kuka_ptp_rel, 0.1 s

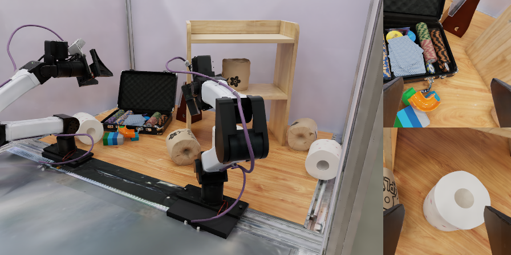R joints 42 37 35 -21 17 -14, 234 -178 221, 86 37 -37, 49 -81 33, 86. L joints -5 11 36 -33 0 -27, 190 271 280, 99 -10 -14, -3 -89 46, 91. Camera -668 -616 553, 80 45 -38, 49 -87 0

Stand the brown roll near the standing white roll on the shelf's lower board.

R: PTP_REL {A1 3.43, A2 -0.91, A3 -1.11, A4 -1.17, A5 1.03, A6 -4.02}
R: GRIP(84.5)
